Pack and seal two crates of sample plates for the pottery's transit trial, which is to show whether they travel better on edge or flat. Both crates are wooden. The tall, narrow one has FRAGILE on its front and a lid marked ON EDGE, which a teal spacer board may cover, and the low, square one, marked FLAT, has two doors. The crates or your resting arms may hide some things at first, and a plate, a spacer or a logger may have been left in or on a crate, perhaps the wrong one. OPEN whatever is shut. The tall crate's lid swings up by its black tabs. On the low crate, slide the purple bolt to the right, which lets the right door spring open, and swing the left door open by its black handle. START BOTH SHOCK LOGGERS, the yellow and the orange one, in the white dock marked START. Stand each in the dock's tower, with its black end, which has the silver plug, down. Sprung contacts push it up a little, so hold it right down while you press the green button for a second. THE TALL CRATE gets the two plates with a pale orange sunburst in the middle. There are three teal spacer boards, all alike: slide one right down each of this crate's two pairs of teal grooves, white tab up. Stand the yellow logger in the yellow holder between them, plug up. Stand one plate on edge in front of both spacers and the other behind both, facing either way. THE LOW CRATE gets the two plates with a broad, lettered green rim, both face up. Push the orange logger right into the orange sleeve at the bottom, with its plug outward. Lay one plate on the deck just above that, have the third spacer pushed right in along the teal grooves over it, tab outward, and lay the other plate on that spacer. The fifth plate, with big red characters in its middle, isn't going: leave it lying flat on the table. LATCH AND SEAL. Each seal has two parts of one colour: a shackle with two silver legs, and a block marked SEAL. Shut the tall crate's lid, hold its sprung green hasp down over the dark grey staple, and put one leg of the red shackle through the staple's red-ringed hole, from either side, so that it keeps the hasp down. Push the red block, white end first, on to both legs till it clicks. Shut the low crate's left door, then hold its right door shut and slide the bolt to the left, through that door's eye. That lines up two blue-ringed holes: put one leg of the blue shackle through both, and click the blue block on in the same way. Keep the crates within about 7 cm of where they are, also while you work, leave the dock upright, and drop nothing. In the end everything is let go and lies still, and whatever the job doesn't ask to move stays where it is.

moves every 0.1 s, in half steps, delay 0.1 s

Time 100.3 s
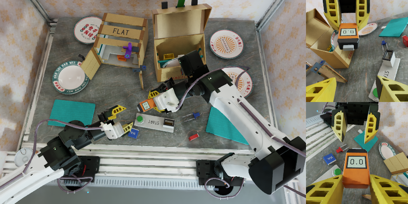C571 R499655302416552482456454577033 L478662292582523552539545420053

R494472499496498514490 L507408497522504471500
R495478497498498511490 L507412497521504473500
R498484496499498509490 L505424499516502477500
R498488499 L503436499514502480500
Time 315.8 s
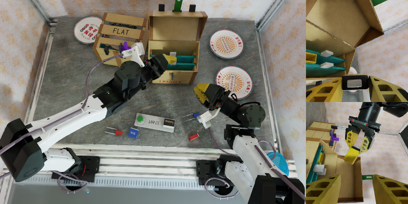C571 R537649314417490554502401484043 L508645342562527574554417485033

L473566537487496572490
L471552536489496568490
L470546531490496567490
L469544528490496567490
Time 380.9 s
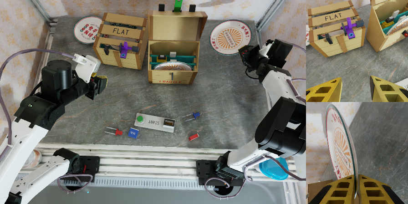C571 R596675367481556581553575461004 L453649327537562569588501452037

R480490402484488453497
R482492405482488452497
R485492409482488452497
R485492412482488452497
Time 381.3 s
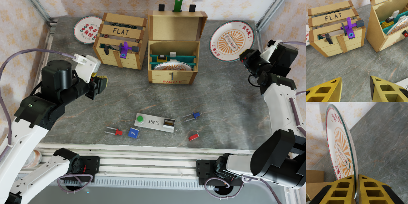C571 R592663355489556582573560468004 L453649327537562569588501452037

R487484420482488452497
R489478426483488450497
R490478431483488450497
R491474437486488450497
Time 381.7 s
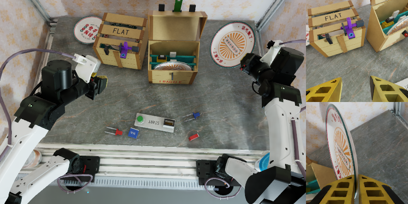C571 R587652344496556583589540478004 L453649327537562569588501452037

R495470443486488450497
R497464447489488449497
R496462453489488449497
R496464456489488449497
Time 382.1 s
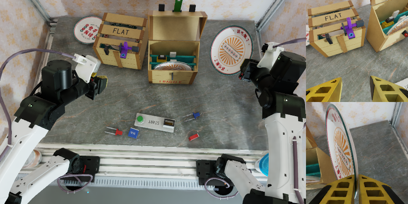C571 R583644335500556583598517488004 L453649327537562569588501452037

R494468459489488449497
R497472463488488451497
R496474467488488451497
R496474472489488449497
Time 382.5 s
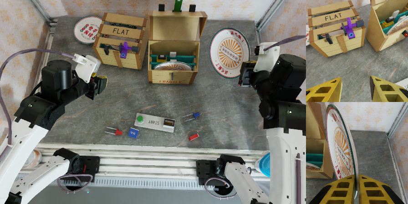C571 R577635329502555584600494501004 L453649327537562569588501452037

R493476480490486450497
R491476483490486450497
R491482492490486450497
R489484498490486450497
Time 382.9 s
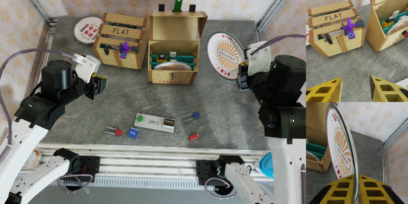C571 R572629326502554584595472515004 L453649327537562569588501452037

R487490506491484453497
R486492512491484453497
R482494522491484453497
R476496528492482451497
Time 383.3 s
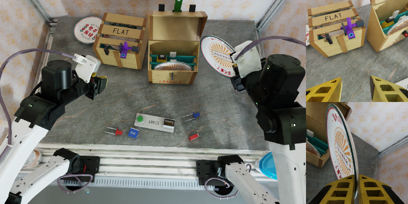C571 R565624324500552586583452529004 L453649327537562569588501452037

R471492541497482454497
R466486549503482455497
R461484558507480457497
R455484564509478459497
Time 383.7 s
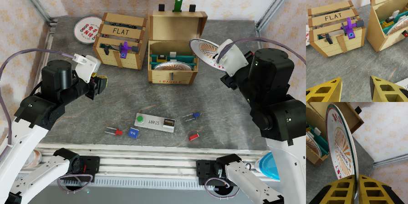C571 R556621327495551586565437542004 L453649327537562569588501452037

R446482570511476462497
R440482573514474464497
R455486564513484475497
R451488566513482478497
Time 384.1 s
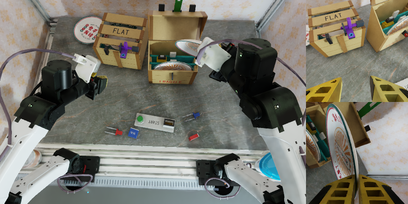C571 R546620332487550586545426550004 L453649327537562569588501452037

R443488571513480478497
R447488569513482482497
R439490575514480485497
R433492576514480485497
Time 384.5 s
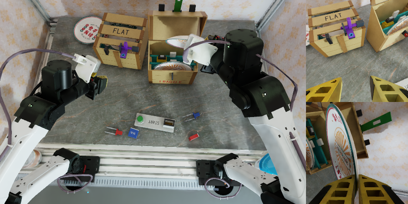C571 R539619338481548586530420552004 L453649327537562569588501452037

R435492573513482487497
R440516569509484489497
R452538560505490491497
R465542554501494494497
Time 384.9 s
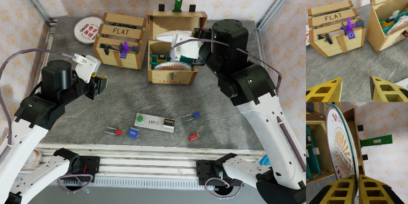C571 R530619345474546585518416551004 L453649327537562569588501452037

R489542542503502499497
R509544531503506502497
R514542527502508501497
R511536521497508501497
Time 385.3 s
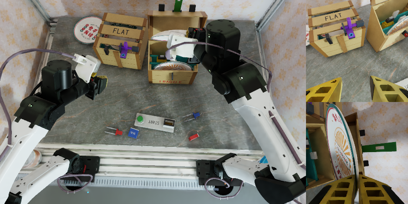C571 R527623347472545585515415551004 L453649327537562569588501452037

R509520520498508503497
R509520520498508503497
R508528519495508504497
R509534520493508503497
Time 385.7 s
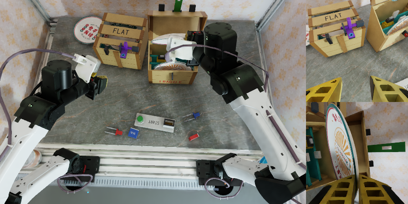C571 R527625347472547584514416552004 L453649327537562569588501452037

R509538520491508504497
R509542520491508504497
R509542520491508504497
R509542520491508504497
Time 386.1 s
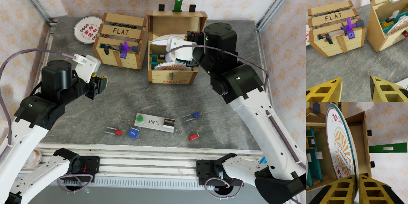C571 R527626347470548583514416553004 L453649327537562569588501452037

R509536520492510502497
R511532521493510503497
R511532521493510503497
R511532521493510503497
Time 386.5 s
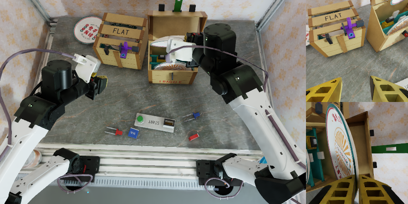C571 R527627347470548582514417554004 L453649327537562569588501452037

R509528520495510501497
R504522516496508502497
R501516514
R504512509
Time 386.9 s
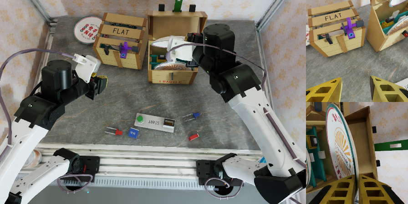C571 R528630348471550582517419555004 L453649327537562569588501452037

R504506505
R503500502
R503498502
R503500502
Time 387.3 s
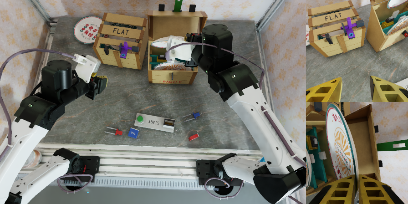C571 R527631349472550582518419556004 L453649327537562569588501452037

hold
hold
hold
hold
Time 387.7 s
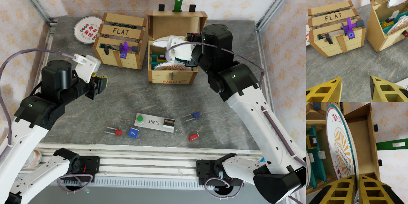C571 R528631349473550582518419555004 L453649327537562569588501452037

hold
R505518508495504497497
R507538516491508495497
R502546515490504497497
R497546510490500501497
R496540502489498503497
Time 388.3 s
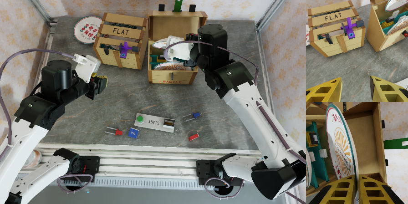C571 R528636351475554581518421558004 L453649327537562569588501452037

R496536502491498504497
R495534504486496503497
R494536506479496504497
R495538509473494502497
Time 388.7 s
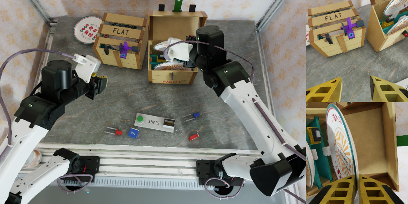C571 R529643354478558578518424562004 L453649327537562569588501452037

R491532507472494504497
R491518499474492505497
R492506490478492505497
R490500489483492506497
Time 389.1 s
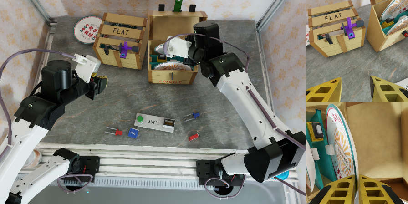C571 R530648357478565573519429568004 L453649327537562569588501452037

R491498492487492506497
R490498497490492505497
R491498499490492505497
R490494501491492504497
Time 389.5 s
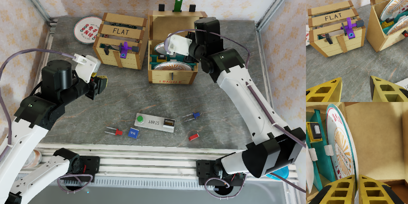C571 R530648359477566572519431570004 L453649327537562569588501452037

R491490499492492505497
R490488497495494504497
R491488495495494504497
R491488495496494502497
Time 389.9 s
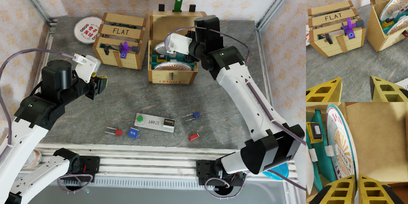C571 R530649360477568570519433571004 L453649327537562569588501452037

R491488495496494502497
R492488493496494502497
R492488493498494503497
R492492493498494503497
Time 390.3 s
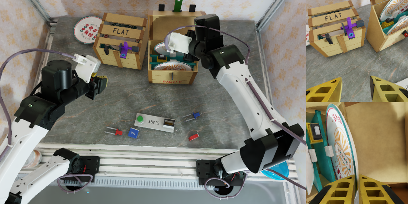C571 R530648360476568569519433572004 L453649327537562569588501452037

R495498492
R497500493
R500504493
R501504494
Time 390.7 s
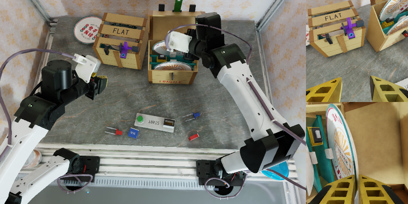C571 R529647360473567569519434572004 L453649327537562569588501452037

R503504495
R502502497
hold
hold
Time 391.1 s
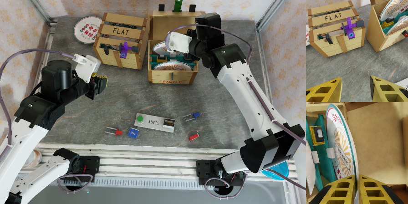C571 R529647359473568568518434573004 L453649327537562569588501452037

hold
R499520502488500500497
R499538506478498501497
R497550521474498501497
R496560530471498501497
R497568524471498501497
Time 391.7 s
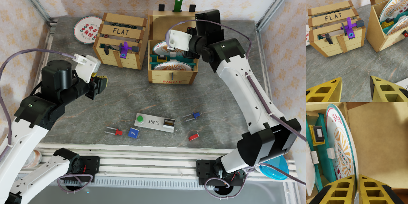C571 R529650362473572564518439577004 L453649327537562569588501452037

R496568514474498501497
R499550506481500500497
R495544504488500500497
R496542502493500500497
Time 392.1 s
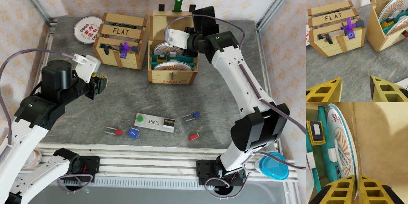C571 R529658365473578556518447583004 L453649327537562569588501452037

R495544504495500501497
R496550507
R496556507495500501497
R495556509
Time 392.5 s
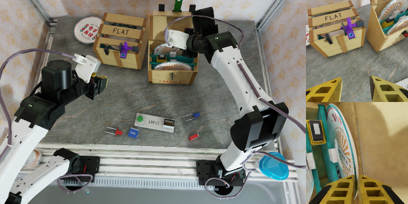C571 R529659366473578556518447583004 L453649327537562569588501452037

R496556507495500501497
R497554505493500500497
R498552503493502500497
R499546502493502500497
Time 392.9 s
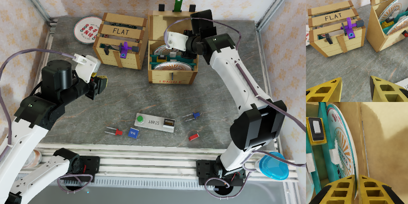C571 R529662366473579555518448584004 L453649327537562569588501452037

R499542502493502500497
R499540502495502501497
R499538502495502501497
R499538502495502501497
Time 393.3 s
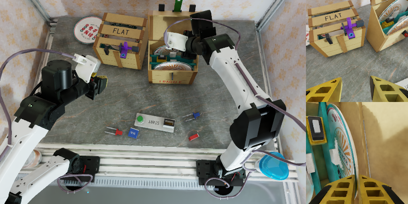C571 R529663366473579555518448584004 L453649327537562569588501452037

R499536502495502501497
R499532502495502501497
R499522502
R500508500
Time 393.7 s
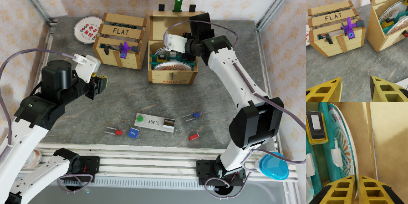C571 R529667366473580553518450585004 L453649327537562569588501452037

hold
R498496499
R499498497
R499498497
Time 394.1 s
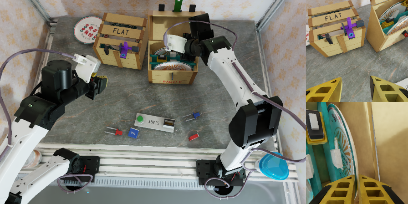C571 R529668367473580553519450585004 L453649327537562569588501452037

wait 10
R499498497500498500514
R499498497500498500507
hold
R503502495
R504504493
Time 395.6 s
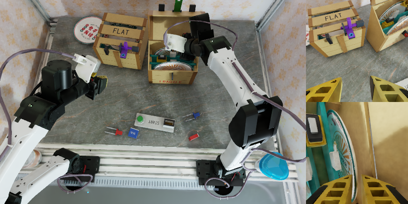C571 R528667367471579554519450584011 L453649327537562569588501452037

R504504493
R504504493
R515472467496500495500
R527440439497498493500
R519400437507504488500
R507376446519508484500
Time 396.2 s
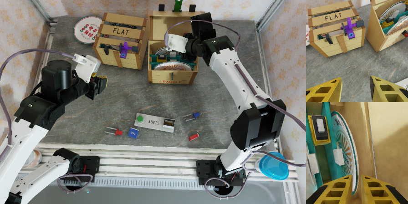C571 R529662364471579554519449584011 L453649327537562569588501452037

R480378463527514474514
R456384476533516468514
R445418495528520461540
R451444515525526454535
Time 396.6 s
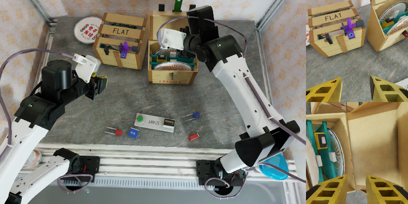C571 R520639357478569569513432572039 L453649327537562569588501452037

R480478525516528461519
R478496540515526460500
R466494545517522456500
R469490547518518466500
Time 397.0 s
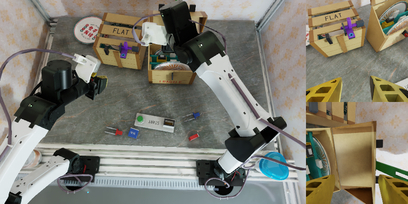C571 R513631361490562578509423563058 L453649327537562569588501452037

R479500534513514475500
R501518526504512481500
R503518530504512486500
R500522531504510489500
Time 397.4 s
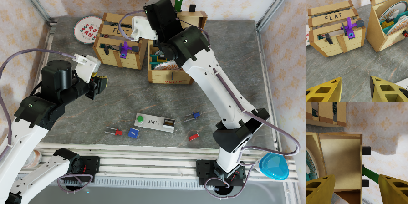C571 R508627364496557582505418557058 L453649327537562569588501452037

R500526531504510489500
R498524531503510490500
R498522531505510491500
R497520528504510493500
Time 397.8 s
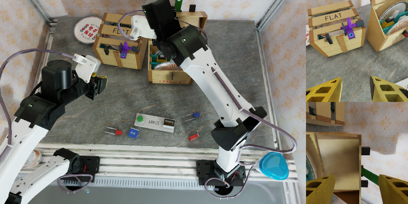C571 R507628366498557582504418557058 L453649327537562569588501452037

R500516523504508493500
R501512522504508493500
R500512523504508493500
R500512523504508493500
